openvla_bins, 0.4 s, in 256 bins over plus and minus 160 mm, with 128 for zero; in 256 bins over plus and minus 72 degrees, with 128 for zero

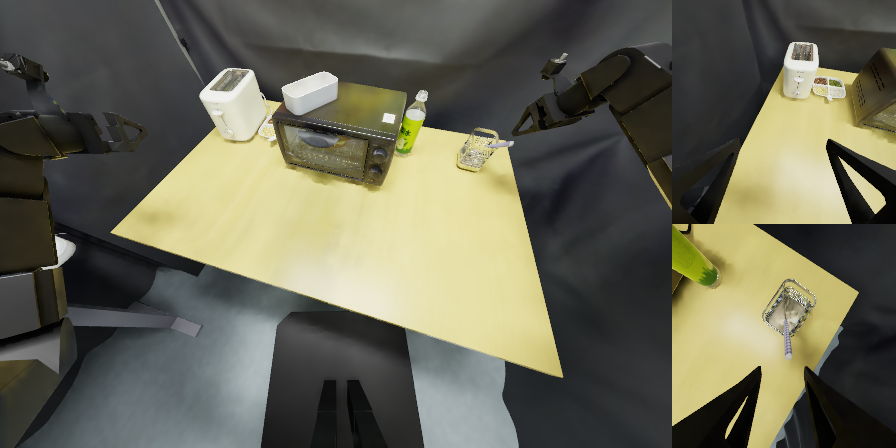R 498 -247 493, -4 14 99, 97 -22 7, 48. L -472 -202 407, 1 -50 86, 100 1 -1, 100. Base. Camera 500, 0 -50 -87

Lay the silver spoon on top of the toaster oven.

126 128 138 130 124 124 122 128 128 128 128 128 128 255 128 128 128
